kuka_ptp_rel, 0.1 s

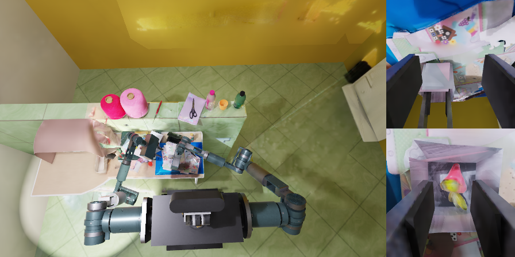R joints -48 110 26 -56 32 82 -13, 351 121 56, 4 18 -98, 97 -24 0, 27. L joints -99 -88 112 -106 -35 107 -109, 401 223 86, -12 -46 -88, 97 -25 0, 45. Camera 23 12 1379, 39 -2 -92, -4 -100 0

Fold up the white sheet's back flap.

R: PTP_REL {A1 0.58, A2 -0.84, A3 0.18, A4 -2.75, A5 0.70, A6 2.10, A7 0.89}
R: GRIP(25.9)
L: GRIP(45.0)
